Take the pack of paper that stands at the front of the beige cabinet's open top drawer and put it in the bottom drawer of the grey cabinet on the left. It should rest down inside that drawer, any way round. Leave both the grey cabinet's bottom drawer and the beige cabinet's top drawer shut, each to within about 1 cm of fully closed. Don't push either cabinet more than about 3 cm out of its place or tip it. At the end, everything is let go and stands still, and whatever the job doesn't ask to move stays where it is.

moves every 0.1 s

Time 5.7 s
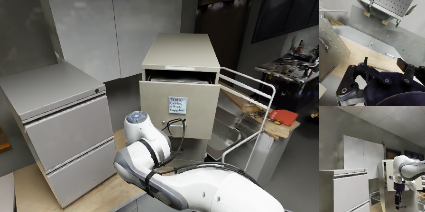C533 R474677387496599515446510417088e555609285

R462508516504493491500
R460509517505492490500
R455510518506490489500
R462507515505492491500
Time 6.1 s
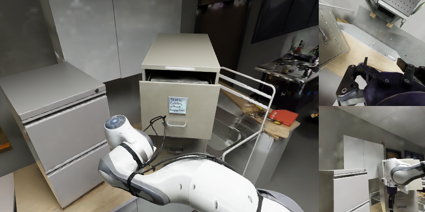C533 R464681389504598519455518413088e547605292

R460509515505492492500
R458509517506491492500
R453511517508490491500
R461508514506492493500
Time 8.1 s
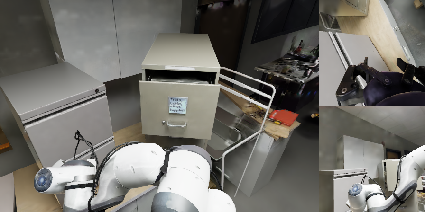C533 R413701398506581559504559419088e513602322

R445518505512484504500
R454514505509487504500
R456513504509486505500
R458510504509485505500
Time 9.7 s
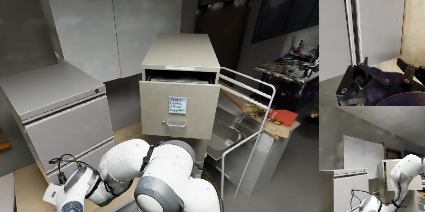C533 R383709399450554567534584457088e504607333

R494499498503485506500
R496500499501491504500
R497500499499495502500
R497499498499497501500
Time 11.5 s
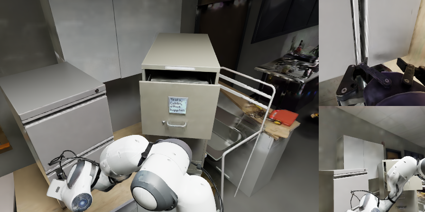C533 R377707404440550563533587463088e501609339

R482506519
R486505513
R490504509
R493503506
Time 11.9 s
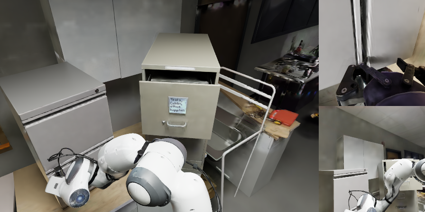C533 R373709408440550562534586463088e498612343

R494502505
R495501506
R495500507
R494500507
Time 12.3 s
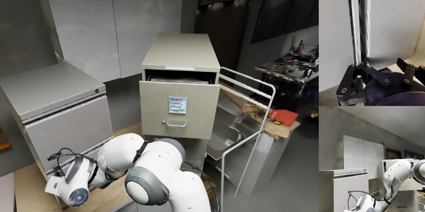C533 R372710409440551562534586462087e497613344

R494500508
R494499508
R494499508
R494501507
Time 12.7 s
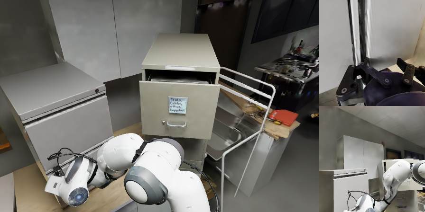C533 R371711410440551562534586462088e496614344

R495504507
R496511506500501498500
R497518504
R499528503499501497500
R501537501498501496500
R506540495497501496500
R511542490497501496500
R517543483496501495500
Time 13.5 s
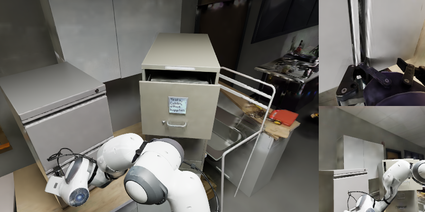C533 R371711410440550562534587463088e496614344

R524544477496502495500
R532544468495502494500
R540545460495501494500
R540545460494501493500
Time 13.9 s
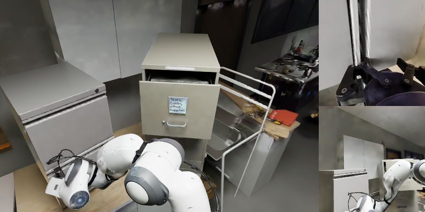C533 R372711409440549563533587464088e497613343

R547545452494500493500
R543545457494500493500
R548545451494500493500
R543545457494501492500
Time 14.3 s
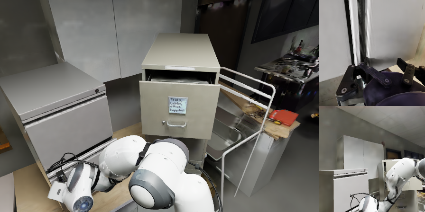C533 R377711403439549563533587464088e500610339

R542545457494501492500
R547545452494500492500
R543545457494500493500
R549545450494500493500
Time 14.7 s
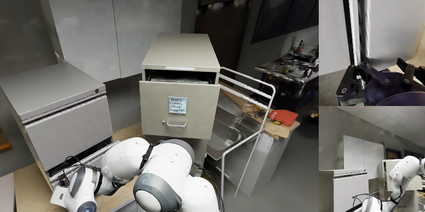C533 R382711398440549563533587464088e503607335

R543545456494500493500
R543545456494500493500
R548545451494500493500
R543545456494500493500
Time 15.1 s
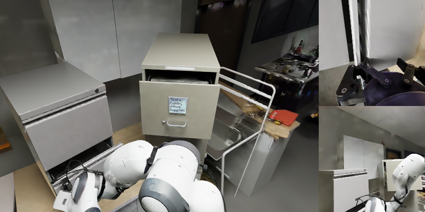C533 R387711393440549563532587464088e507605331

R539545461494500493500
R543545456494500492500
R539545460494500492500
R541545458494500492500
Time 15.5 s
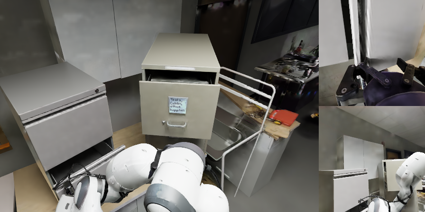C533 R391711389440549563533587464088e509604327

R547545451494500493500
R543545455494500493500
R539545460494500493500
R544545454494500492500
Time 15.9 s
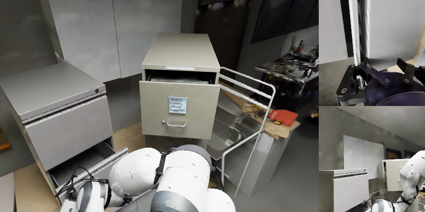C533 R396711384439548563532588464088e513602322

R539545459494500492500
R541545457493500492500
R547545451493501492500
R543545454493501492500
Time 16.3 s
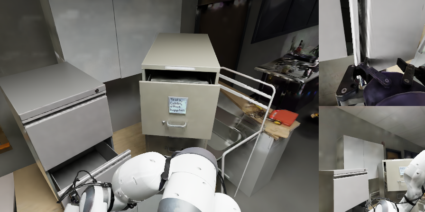C533 R400711380439548563532588464088e516601318

R539545459493501492500
R544545454493500492500
R540545458493500492500
R541545457493500492500
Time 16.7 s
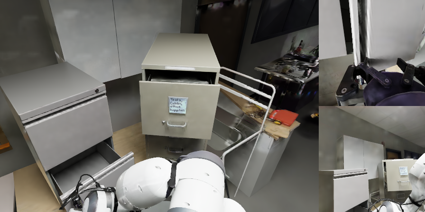C533 R404711375439548563532588465088e520600314

R545545452493500492500
R541545456493500492500
R545544452493500492500
R541544457493500492500
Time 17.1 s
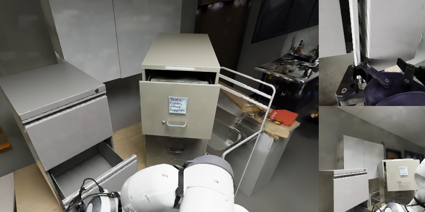C533 R409711371440548564532588465088e524600309

R542543456493500492500
R543542455493500493500
R537530461496500496500
R530518468499500499500
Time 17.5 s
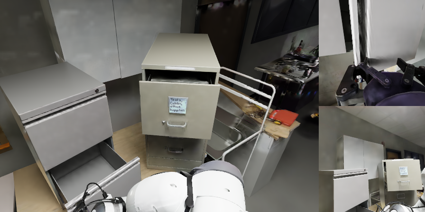C533 R413710366439547564531588465088e529600305

R526506473501500500500
R522494479503502501500
R525483480500506498500
R527471482498509496500
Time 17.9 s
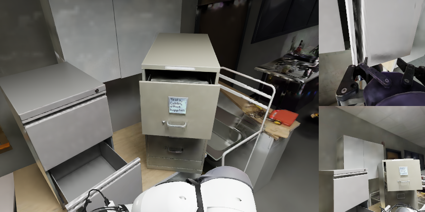C533 R416711360440548564531588464088e533601301

R524451487494511492500
R521437491491512490500
R519449496493509492500e558516481
R518465498495506494500e545513490
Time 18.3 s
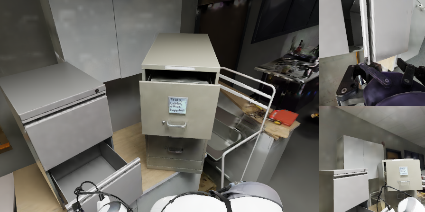C533 R417698356450556566532583454088e545604292

R518483500497503495500
R519499503500502496500
R518507505500502496500
R516507505500502496500
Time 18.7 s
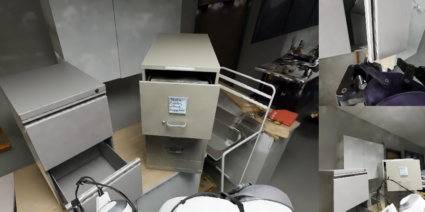C533 R418693355451559564533581452088e550606292

R515505504500502497500
R512503503501502498500
R509500501
R505499500
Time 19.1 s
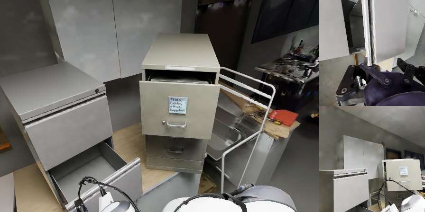C533 R421694356454560565535580451088e552606291

R502498500
hold
hold
hold
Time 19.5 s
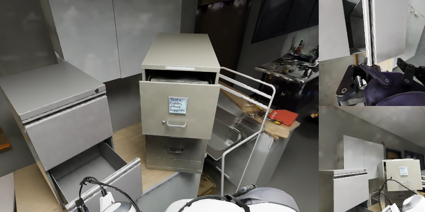C533 R422694356454559566534580452088e553607291

R498501500
R498501500
R498501500
R498501500
R498501500
R498501500
R498501500
R498501500
R498501500
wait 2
R498499501
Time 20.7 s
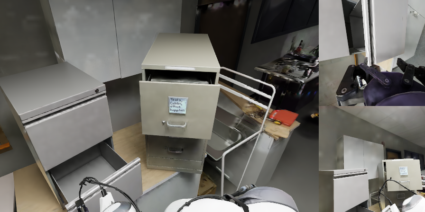C533 R422694356454560565535580451088e553606291

hold
hold
hold
hold
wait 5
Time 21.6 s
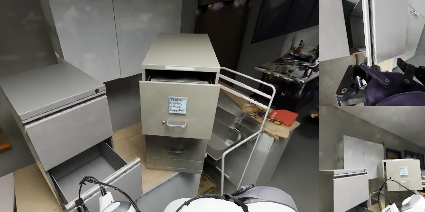C533 R422694356454560566534580451088e553606291

R503482513499505500488
R505463527498510501488
R509447538496513500491
R513439541495514499500
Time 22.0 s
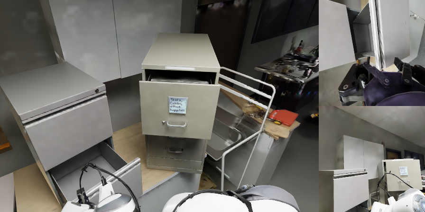C533 R423684365461561569528579446075e554606292

R519439539493512497500
R524441537492511495500
R528444536490509494500
R529445535488508494500
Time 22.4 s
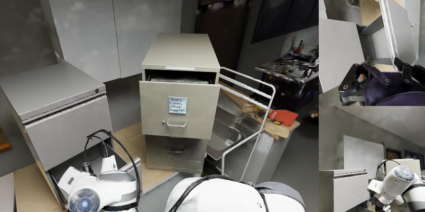C533 R429666379472566570523575438075e558607296

R530446534488507494500
R530447533488506494500
R530448532489506495500
R530448532489506496500
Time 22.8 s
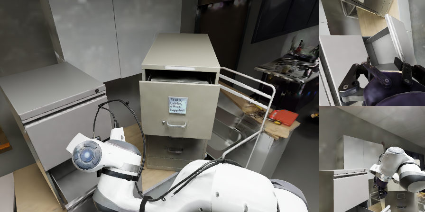C533 R440648391482573566519568429075e560607298

R530449532491506497500
R530450533491506497500
R530451534492506498500
R530451535493506498500
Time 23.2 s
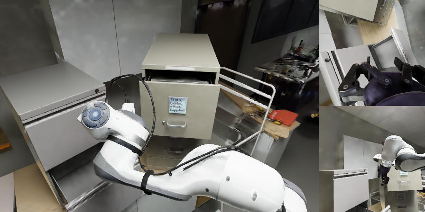C533 R451632402489577563514564425075e559606301

R530450537493506499500
R530450537493506499500
R530450537493505499500
R529449537494505499500
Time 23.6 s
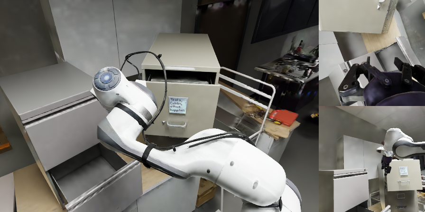C533 R462616414494579562508562422075e555604304

R529449538494505499500
R529449538494506499500
R530451540494506500500
R530452542494505500500
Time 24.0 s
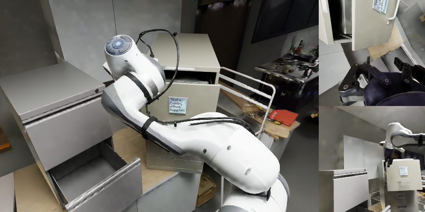C533 R473600425499580560501560420075e548602309

R532456544495505501500
R534458545496505501500
R532465542497504501500
R528471538498502501500
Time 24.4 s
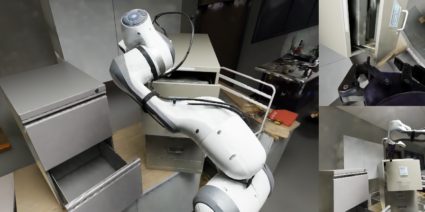C533 R486589438503581559494559420075e540600316

R525475535499502501500
R516483523
R517485523
R519485524499500501500
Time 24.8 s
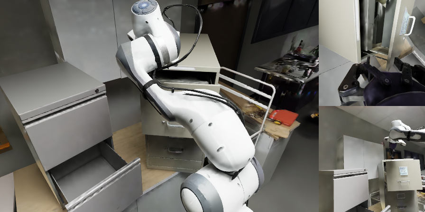C533 R493583447504580560491560420075e535600321

R523485527
R520487522499500501500
R517488520500500501500
R513489517
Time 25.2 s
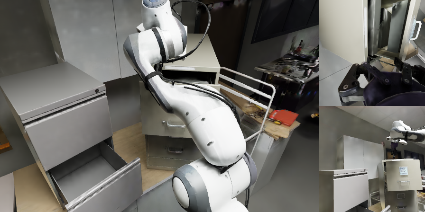C533 R500580454505580560489561421075e532601326

R511490516500499501500
R510492514
R508493512
R506494510499499500500
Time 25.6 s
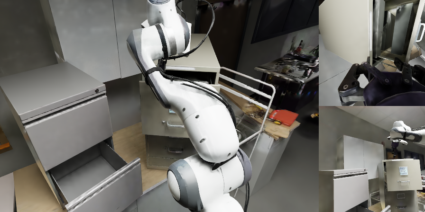C533 R504578458505579561487561422075e529601330

R505494508
R505495507
R505495507499499501500
R505495506
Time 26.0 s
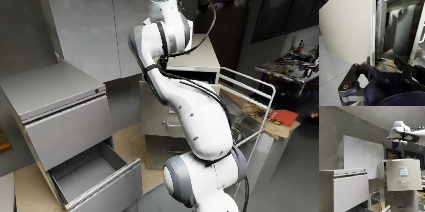C533 R506576460506579561486561422075e527602332

R504496504
R502497502
hold
R499499499
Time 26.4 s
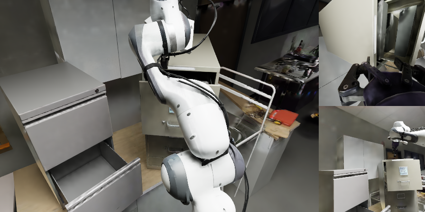C533 R507576461506579561486561422075e526602334

R499499498
R499499498
hold
hold
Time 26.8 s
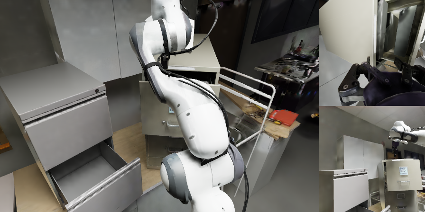C533 R506575461504579561487561422075e526602335

hold
hold
hold
hold
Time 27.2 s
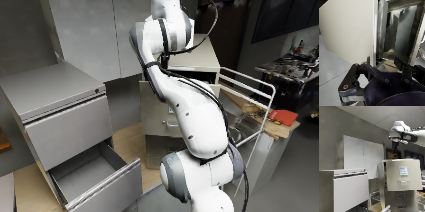C533 R506575461504580560487560421075e526602335

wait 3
R499511500496499506500
R497522499491499513500
R498531500488499518500
R500535502486499519500
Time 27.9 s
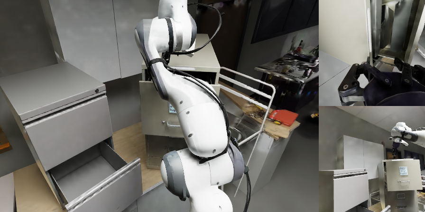C533 R505581460493584553481551416075e526603336

R500537502487498514500
R499539502487498508500
R498536499489498499500
R497532497491499493500
